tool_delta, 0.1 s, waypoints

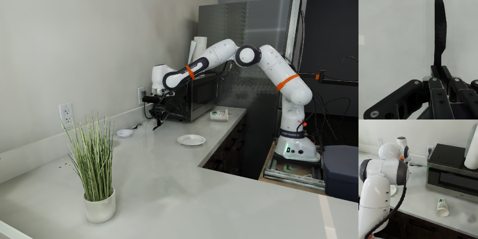R -120 390 1277, -2 100 0, -94 -2 35, 10. Camera 447, 0 27 96, 100 0 0

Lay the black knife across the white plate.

R519408478501500465490
